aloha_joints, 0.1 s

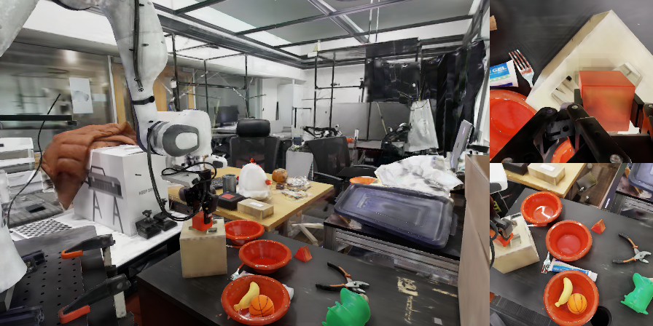R joints 18 32 -2 -132 3 166 -4, 489 142 177, -1 1 -100, -27 96 1, 46. Camera 153 -585 525, 56 80 -21, 82 -58 -2
[0.310, 0.559, -0.028, -2.312, 0.059, 2.891, -0.064, 0.52]

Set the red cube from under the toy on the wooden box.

[0.318, 0.551, -0.034, -2.340, 0.053, 2.915, -0.062, 0.07]
